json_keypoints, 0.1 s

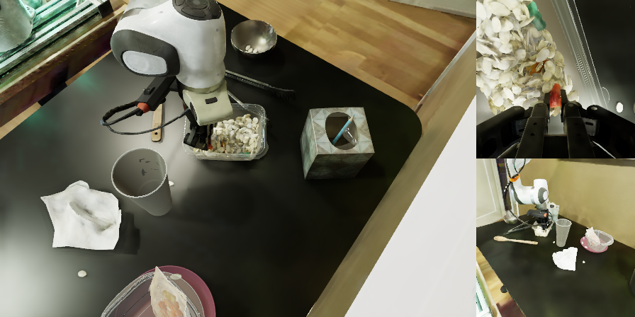R 564 128 39, 4 -11 -99, 28 -95 12, 14. Camera 877 -109 723, -30 34 -89, 75 66 0
{"arm": {"points": [560.1, 141.2, 158.4, 559.5, 144.0, 37.2, 569.3, 111.2, 41.3]}}

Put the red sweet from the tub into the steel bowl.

{"arm": {"points": [561.3, 141.7, 160.7, 562.9, 137.8, 40.3, 568.6, 118.8, 42.7]}}
